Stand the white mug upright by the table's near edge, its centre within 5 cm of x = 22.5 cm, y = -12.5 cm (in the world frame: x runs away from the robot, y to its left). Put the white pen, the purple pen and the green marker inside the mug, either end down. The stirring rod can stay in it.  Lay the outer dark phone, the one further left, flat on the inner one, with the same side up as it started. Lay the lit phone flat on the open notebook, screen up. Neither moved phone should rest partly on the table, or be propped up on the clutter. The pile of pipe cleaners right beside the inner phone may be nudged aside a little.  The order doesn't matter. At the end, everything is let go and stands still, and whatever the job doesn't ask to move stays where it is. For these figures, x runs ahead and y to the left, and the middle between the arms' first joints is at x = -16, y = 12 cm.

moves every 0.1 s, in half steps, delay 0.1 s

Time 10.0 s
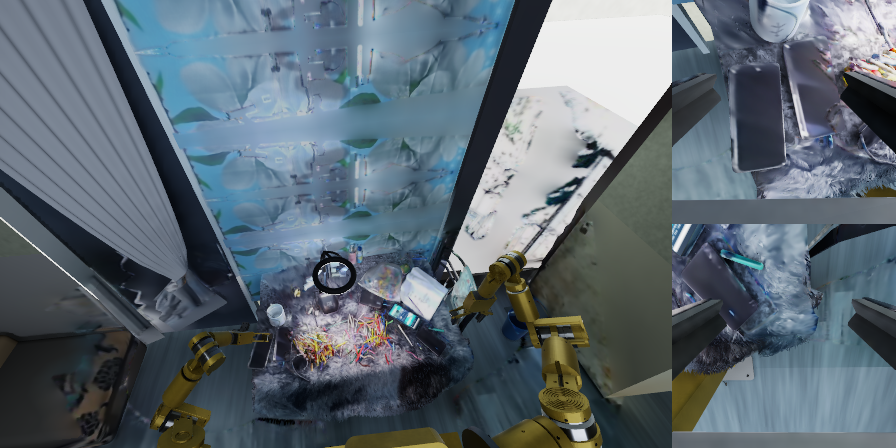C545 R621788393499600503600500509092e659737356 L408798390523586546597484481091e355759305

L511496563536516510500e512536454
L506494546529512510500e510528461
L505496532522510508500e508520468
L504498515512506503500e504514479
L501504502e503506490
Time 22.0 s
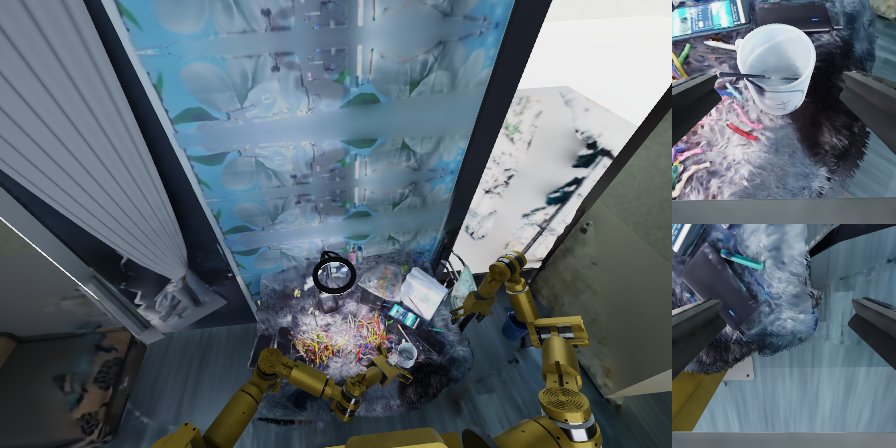C545 R621788393499600503600500509092e659737356 L554803363553571546565501424090e437731336

L486482488
L487482490
L487480490502500499495
L489480489502500499495
L487484490500502500495e493482511
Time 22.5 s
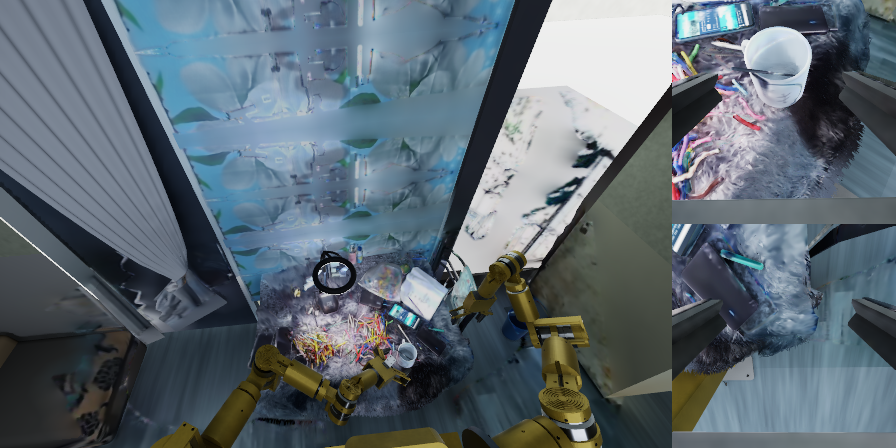C545 R621788393499600503600500509092e659737356 L550798360553571546565501424088e435730338

L488484491e495480509
L492488499
L499496498
hold
hold
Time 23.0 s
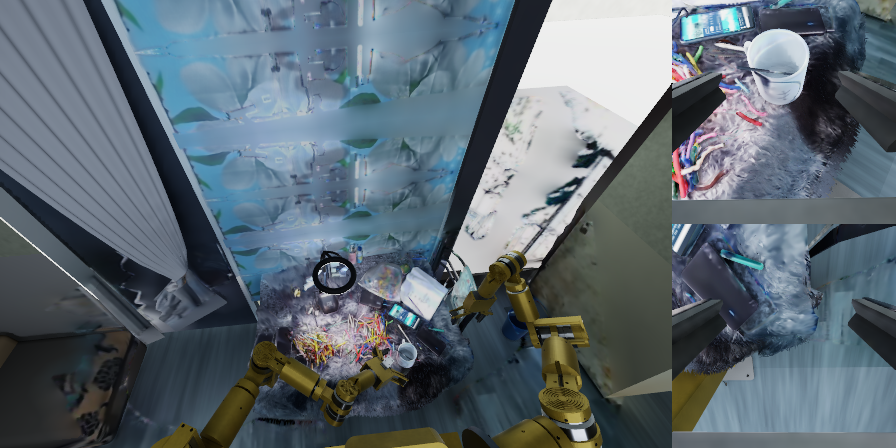C545 R621788393499600503600500509092e659737356 L549795359554571546564501423085e433728339

L489500511498496501500e496502501
L459502545495488504500e479508506
L416506584493476508500e455516510
L365514617489466511500e432524513
L322524623483460514500e410530512
L278534622477454516500e394536508
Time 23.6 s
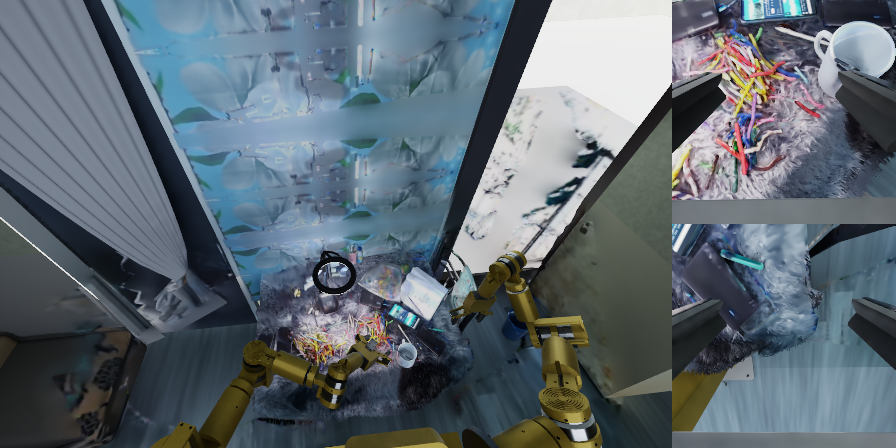C545 R621788393499600503600500509092e659737356 L527796378539577550578502437085e423731341

L242546599472454520500e382538499
L217552568465456520500e373538491
L209550529461460518500e370534481
L216544492460462514500e371530469
L237536461460468511500e381526462
